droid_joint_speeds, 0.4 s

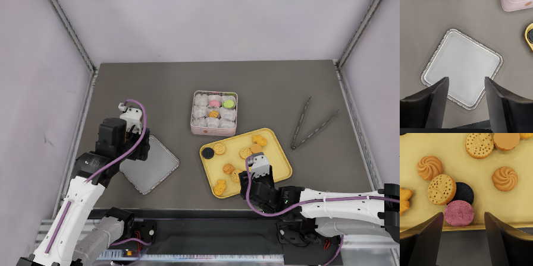R joints 72 59 21 -15 43 40, 164 -125 51, 78 20 -59, 27 -96 3, 56. L joints -16 48 51 -44 -1 -1, 238 241 197, 73 -19 -66, -25 -97 0, 50. Camera -159 13 965, 49 4 -87, 1 -100 -4

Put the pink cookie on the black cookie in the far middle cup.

[-0.01, 0.09, -0.09, 0.19, -0.01, -0.01, 0.35, 0.00, 0.00, 0.00, 0.00, 0.00, 0.00, 0.42]
